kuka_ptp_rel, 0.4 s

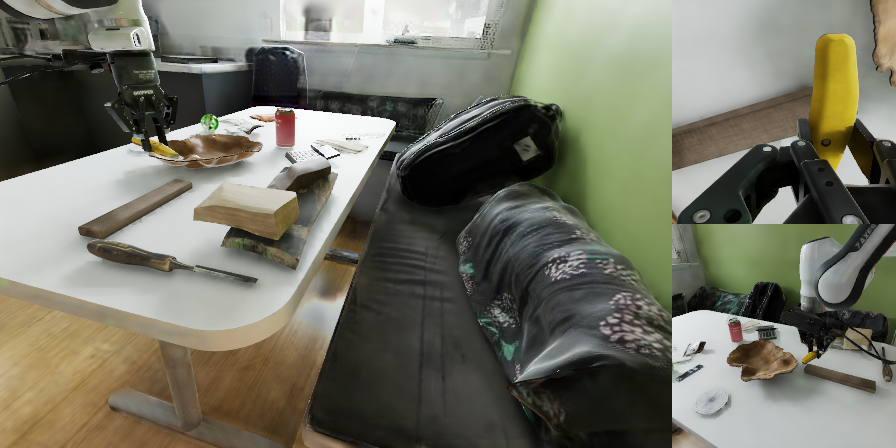R joints 33 24 -20 -124 3 147 101, 554 117 107, 2 -9 -100, 100 1 2, 33. Camera 181 -561 302, 76 46 -47, 54 -84 6

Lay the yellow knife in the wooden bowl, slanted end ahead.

PTP_REL {A1 -3.52, A2 4.75, A3 4.09, A4 8.57, A5 -1.21, A6 -1.69, A7 -14.28}
GRIP(0.0)
